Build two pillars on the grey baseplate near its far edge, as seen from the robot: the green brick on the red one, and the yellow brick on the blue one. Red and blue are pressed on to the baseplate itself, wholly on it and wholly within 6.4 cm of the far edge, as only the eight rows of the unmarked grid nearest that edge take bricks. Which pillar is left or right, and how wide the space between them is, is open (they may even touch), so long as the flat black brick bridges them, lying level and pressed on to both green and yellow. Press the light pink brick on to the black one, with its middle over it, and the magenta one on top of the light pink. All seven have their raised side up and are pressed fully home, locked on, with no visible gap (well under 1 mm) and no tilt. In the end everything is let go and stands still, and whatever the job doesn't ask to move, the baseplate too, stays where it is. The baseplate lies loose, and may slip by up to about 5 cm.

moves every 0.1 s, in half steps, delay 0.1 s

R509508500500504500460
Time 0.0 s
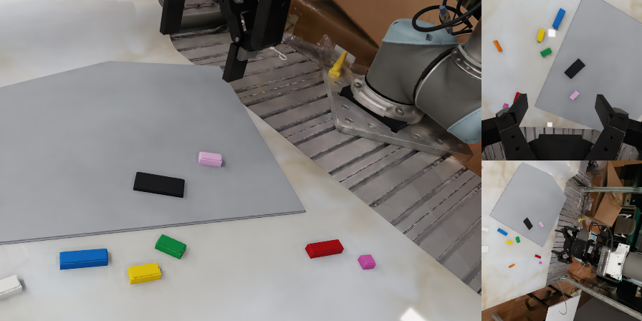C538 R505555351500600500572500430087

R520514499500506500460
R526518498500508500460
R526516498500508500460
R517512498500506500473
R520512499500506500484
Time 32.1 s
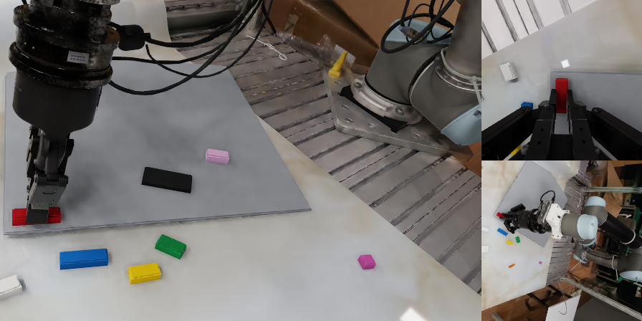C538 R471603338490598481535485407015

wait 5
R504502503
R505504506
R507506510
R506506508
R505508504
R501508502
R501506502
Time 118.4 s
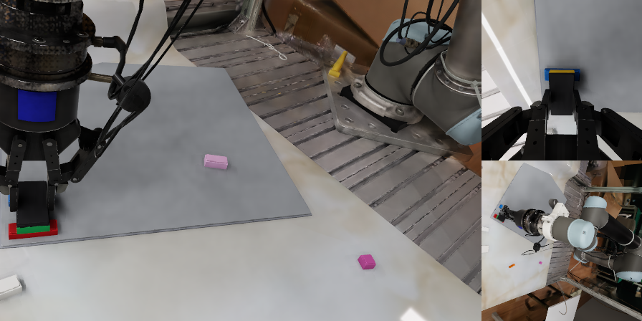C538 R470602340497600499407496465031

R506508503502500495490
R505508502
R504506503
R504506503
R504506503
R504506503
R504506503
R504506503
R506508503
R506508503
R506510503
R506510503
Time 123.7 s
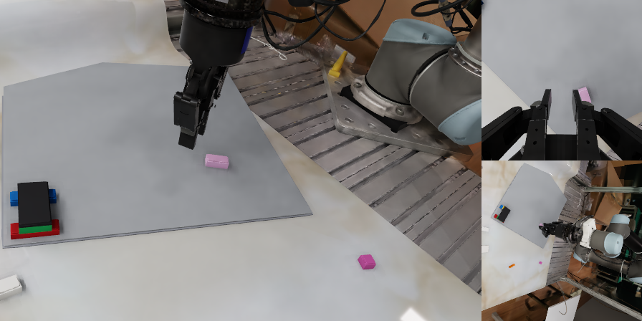C538 R510591371500600500475500403030

R516502514500488500500
R515502512500490500500
R515502512500490500500
R518504513500488500500
R516504514500488500500
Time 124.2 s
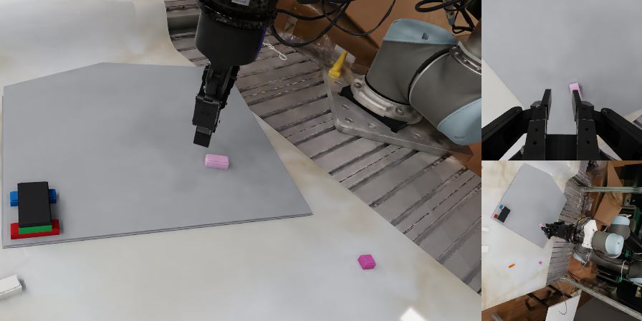C538 R514591374500600500485500401030

R515504512500488500500
R513502511500490500500
R512502510500492500500
R510502511500492500500
R509502509500494500500
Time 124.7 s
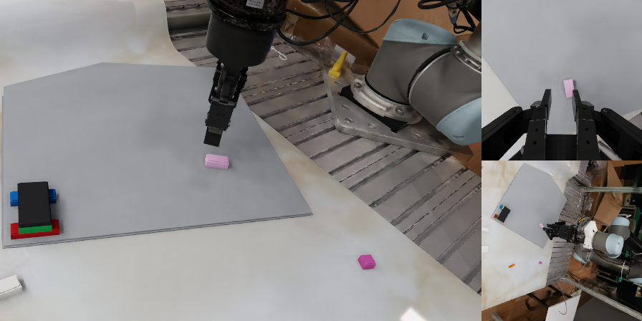C538 R516592376500600500493500400030

R508504507500494500500
R507504505500494500500
R505504506500492500500
R505504506500492500500
R505504506500494500500
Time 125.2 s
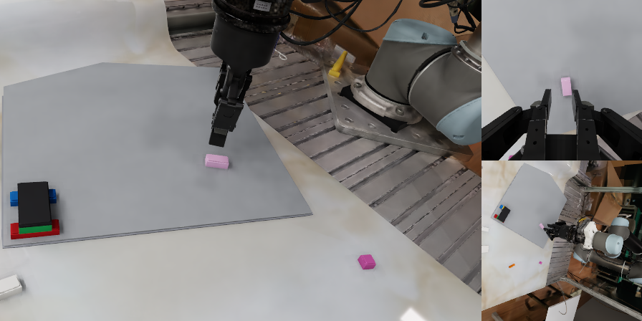C538 R518593377500600500499500400030

R507504505500494500500
R505502504
R505504504500494500500
R505504504
R505504506500494500500
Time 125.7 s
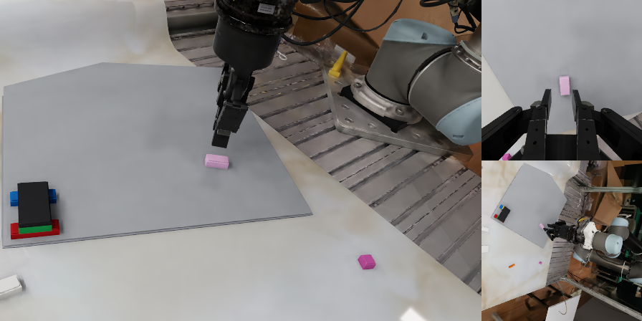C538 R519593378500600500503500400030

R505502506
R505502504500494500500
R506502503
R505504504500494500500
R506504503500494500500
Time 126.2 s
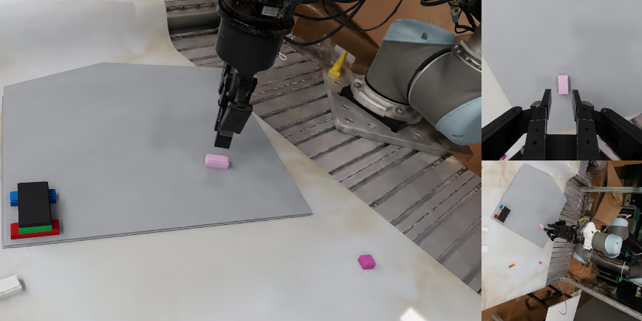C538 R520594378500600500507500400030

R505504504
R504500503
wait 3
R501508502
R502516504
R502522504
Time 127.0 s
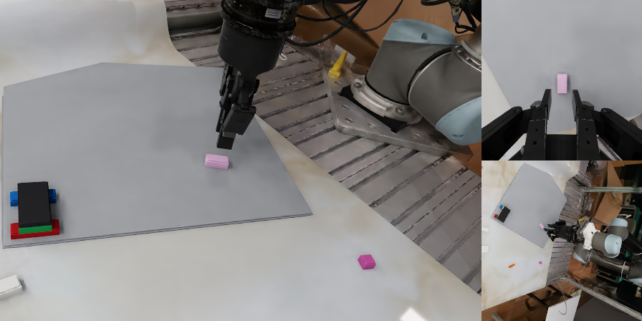C538 R520595379500600500510500400030

R502522504
R501520502
R501516502
R503514501
R503514501
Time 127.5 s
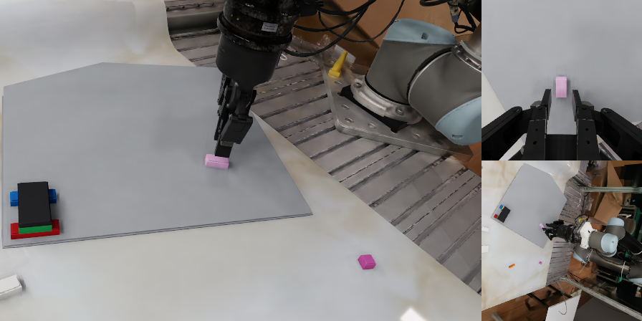C538 R520599379500600500510500400030

R500514500
R500514500
R500512500
R503512501
R503510501
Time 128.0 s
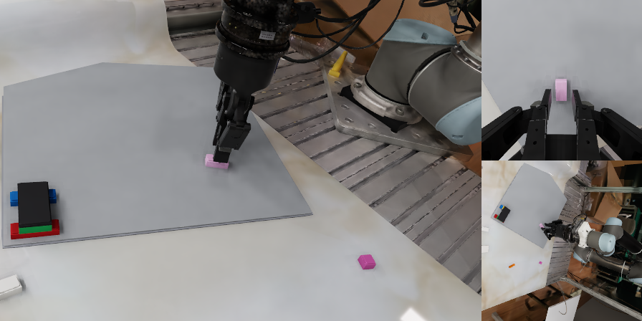C538 R520601379500600500510500400030

R503510501
R500508500
R500508500
R500508500
R503508501
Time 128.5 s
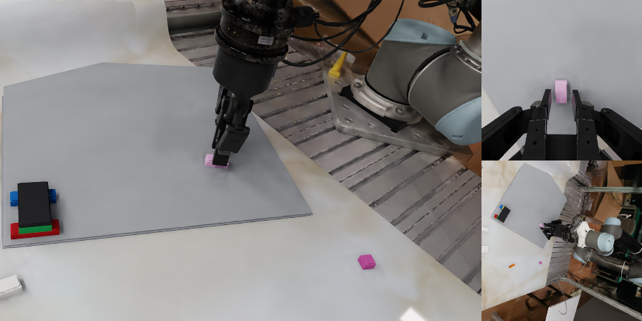C538 R520602379500600500510500400030

R503508501
R501508502
R500508500
R500508500
R502508499
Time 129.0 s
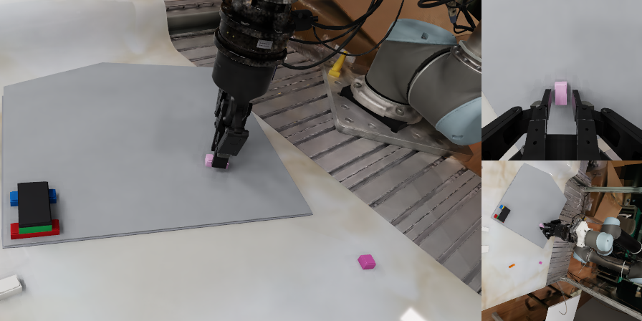C538 R520604379500600500510500400030

R503508501
R503508501
R500504500499498498492
R500502500499498498492
R500502500500500500492
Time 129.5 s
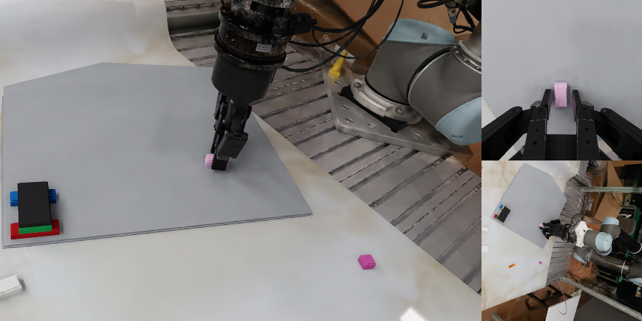C538 R520605379500600500510500401027

hold
hold
hold
hold
hold
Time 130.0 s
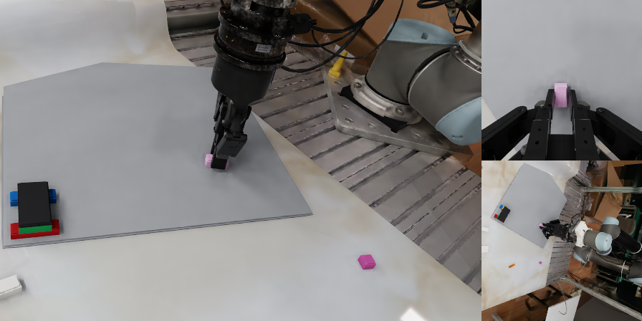C538 R520605379500600500510500401022

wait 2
R502500499500500500478
R502500499500500500478
R500500500500500500478
R500500500500500500486
R500500500500498500486
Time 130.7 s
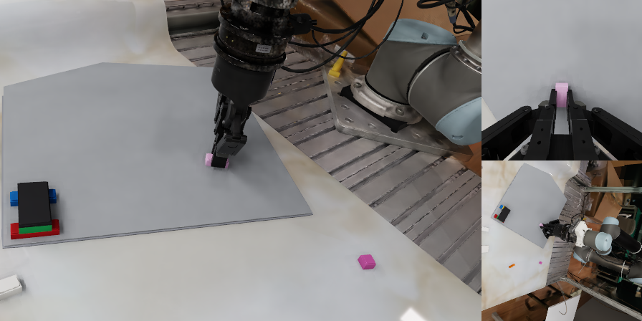C538 R520605379500600500510500401015

R500500500500498500486
hold
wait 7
R492478493
R482454487
R474454480
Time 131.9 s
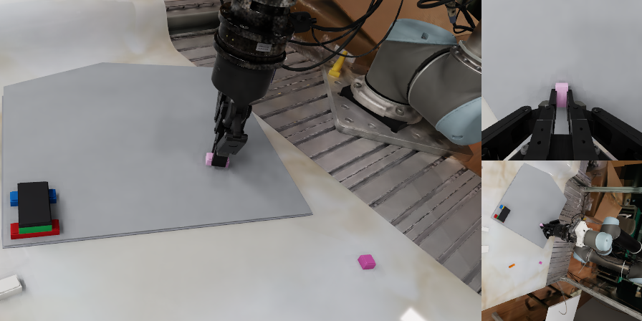C538 R520603379500600500511500401015

R475472482496498502490
R476486481
R475482482496496502490
R472482481498496501490
R475484482496496502490
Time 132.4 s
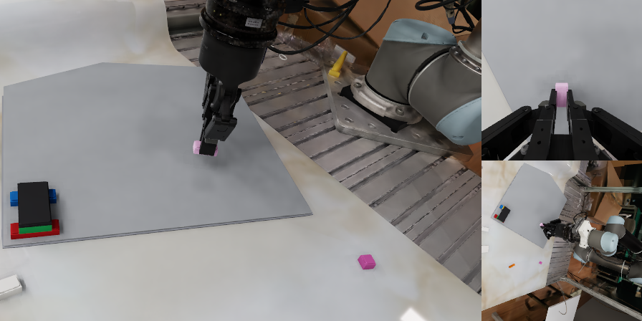C538 R514597375499600499512499401015

R477486483496496502490
R477488483
R473490483499496503490
R472492481
R473492478497496504490
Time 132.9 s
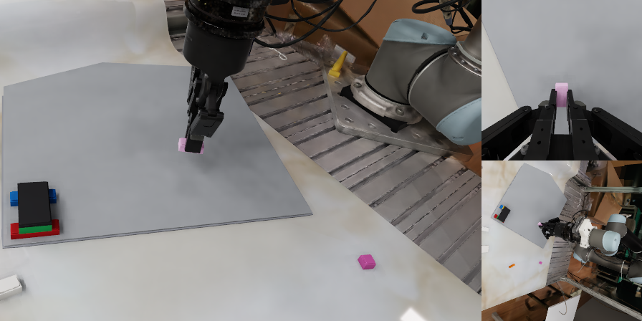C538 R509594371498600497515497401015

R471492479
R473492478496496502490
R471492479498496501490
R479494482
R477494483498496501490
